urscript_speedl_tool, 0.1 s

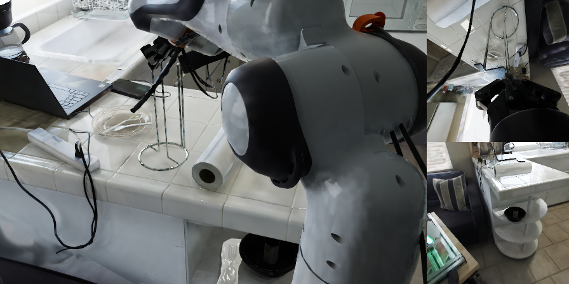R -134 417 965, -47 75 46, -70 0 -71, 5. Camera 1037, 0 55 84, 100 0 0

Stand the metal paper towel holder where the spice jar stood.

speedl(in_tool([0.035, -0.001, 0.037, 0.00, 0.00, 0.00]), a=5)
rq_move(255)
